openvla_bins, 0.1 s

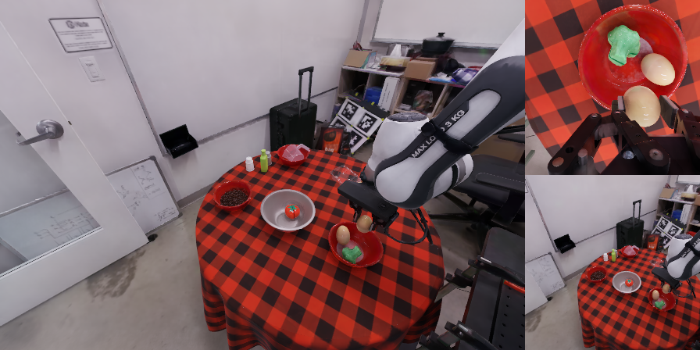R 315 146 635, 5 79 61, -59 -47 66, 43. Camera 644, -5 -78 -63

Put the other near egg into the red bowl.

129 136 136 128 128 128 8
